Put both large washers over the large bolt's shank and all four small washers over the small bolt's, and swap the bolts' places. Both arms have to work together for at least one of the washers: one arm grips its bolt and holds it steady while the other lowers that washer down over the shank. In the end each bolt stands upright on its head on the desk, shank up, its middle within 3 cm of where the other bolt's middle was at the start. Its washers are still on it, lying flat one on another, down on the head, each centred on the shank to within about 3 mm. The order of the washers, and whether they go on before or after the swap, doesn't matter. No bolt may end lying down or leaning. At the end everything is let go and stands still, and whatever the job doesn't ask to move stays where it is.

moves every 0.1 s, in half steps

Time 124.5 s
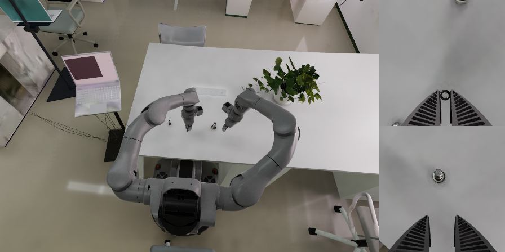C558 R568789425492599511581500559043e603674351 L501805433499600500541500409017e467676374

L421432541501488499500
L415448543501488499500
L408462547500488500500
L415482543500490500500
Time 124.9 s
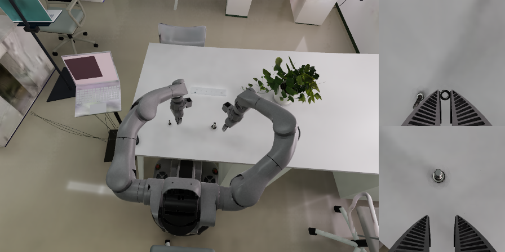C558 R568789425492599511581500559043e603674351 L484797440499600499548500412017e459671376

L425492542501490499500
L437500537501490499500
L446504532501492499500
L466512519
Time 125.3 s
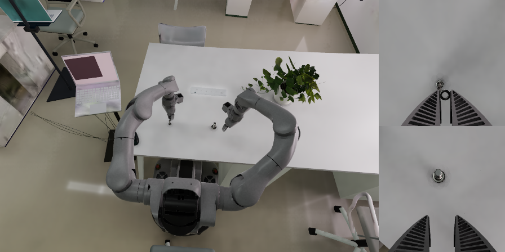C558 R568789425492599511581500559043e603674351 L472797447499600500553501415017e455673377

L478514511
L491516505
L497516503
L500514503
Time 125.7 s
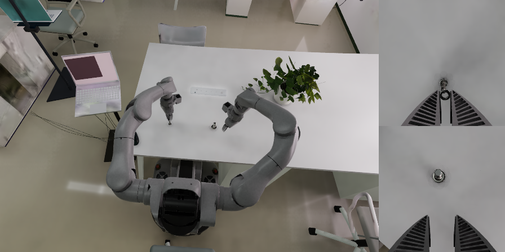C558 R568789425492599511581500559043e603674351 L470800447499600500553500415017e454675378

L500510503
L500504503
hold
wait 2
L501502504
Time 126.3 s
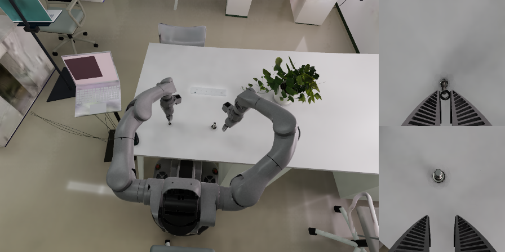C558 R568789425492599511581500559043e603674351 L470801448499600500553500415017e454676378

L500504506
L501506501
L503506500
L503504500
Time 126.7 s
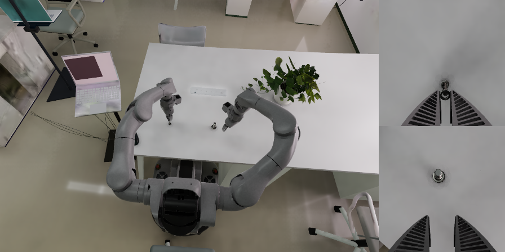C558 R568789425492599511581500559043e603674351 L470802448499600500553500415017e455677378

L501504501
L500504500
L500504500
L500504500
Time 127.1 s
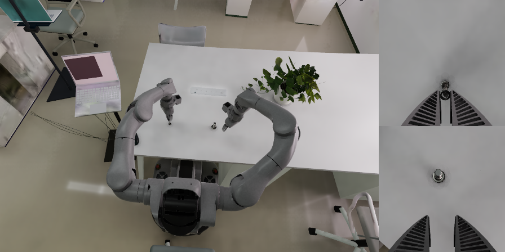C558 R568789425492599511581500559043e603674351 L470803448499600500553501415017e455677379

L501506499
hold
hold
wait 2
L501508501
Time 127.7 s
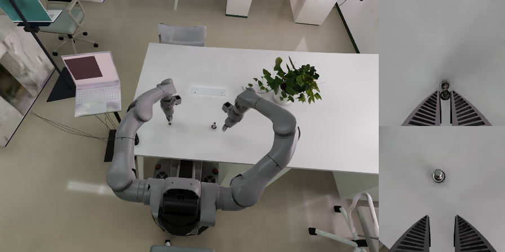C558 R568789425492599511581500559043e603674351 L469804448499600500553501415017e455678379

L501514501
L501518499
L500520500
L500520500
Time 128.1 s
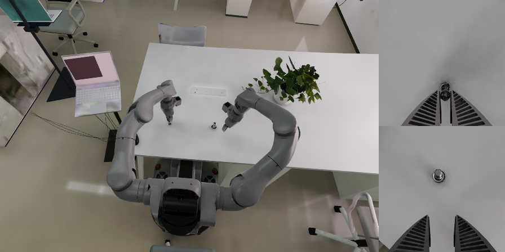C558 R568789425492599511581500559043e603674351 L470807448499600500553500415017e455680379

L501520499
L500520500
L500520500
L500520500
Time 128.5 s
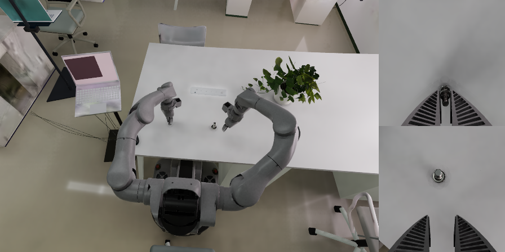C558 R568789425492599511581500559043e603674351 L470811448500600500553500415017e456683379

L500518500
L499512501500498500514
L499504501500498500510
L500500500500500500505
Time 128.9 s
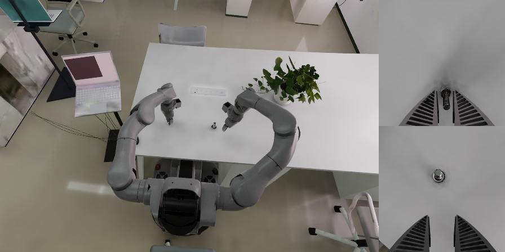C558 R568789425492599511581500559043e603674351 L470813448500600500554500416026e456685379

hold
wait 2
L500488500
L500474500
L500462500
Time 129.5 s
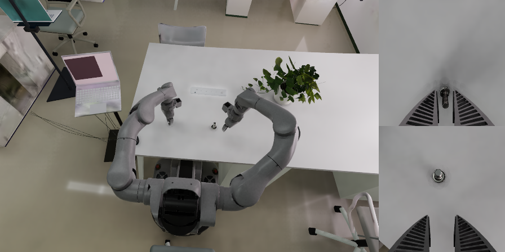C558 R568789425492599511581500559043e603674351 L470810448500600500553500415026e456683379

L497460500
L497460500
L499460499
L499460499
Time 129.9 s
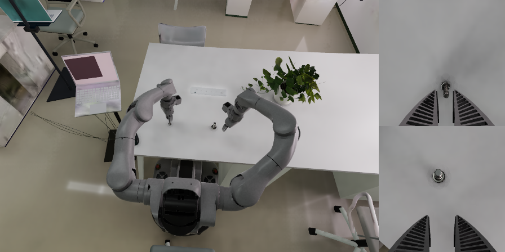C558 R568789425492599511581500559043e603674351 L470803448499600500553501415026e454677379

L500462497
L494460487
L487458477
L478452469
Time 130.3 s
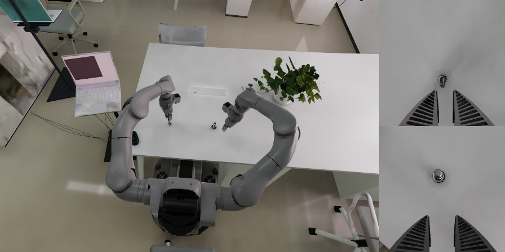C558 R568789425492599511581500559043e603674351 L468796445499600500553501415026e450670377

L474450464
L476456467
L480464475
L487474482
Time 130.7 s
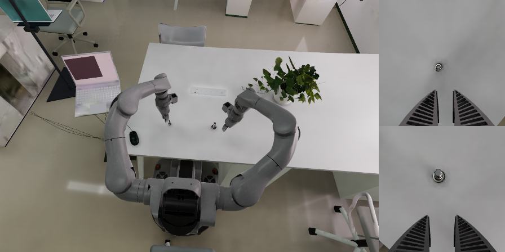C558 R568789425492599511581500559043e603674351 L464789440499600500553501415026e441661375

L491480487
L494486487
L495488488
L498492494
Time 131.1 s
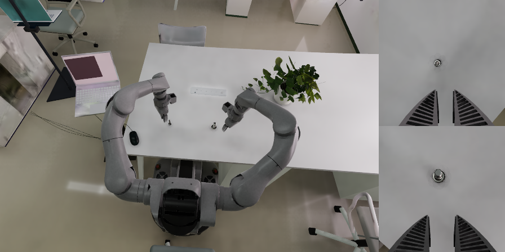C558 R568789425492599511581500559043e603674351 L463787438499600500553501415026e439658374

L500496497
hold
hold
hold
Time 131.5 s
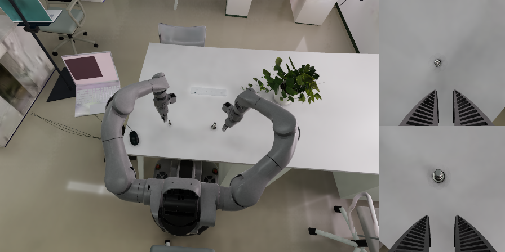C558 R568789425492599511581500559043e603674351 L463786438499600500553501415026e439658374

hold
hold
hold
hold
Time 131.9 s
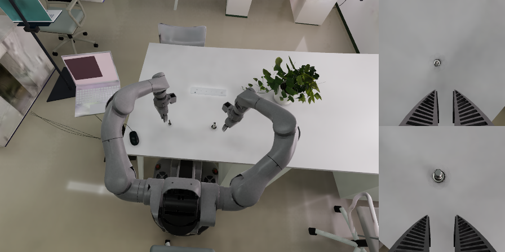C558 R568789425492599511581500559043e603674351 L463786437499600500553500415026e439658374

hold
hold
hold
hold
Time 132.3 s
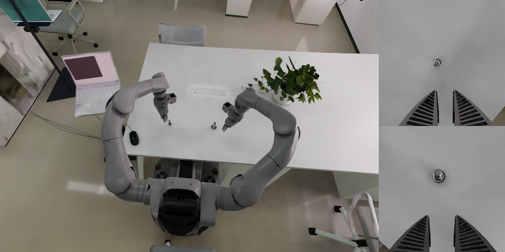C558 R568789425492599511581500559043e603674351 L463786437499600500553500415026e439658374

done
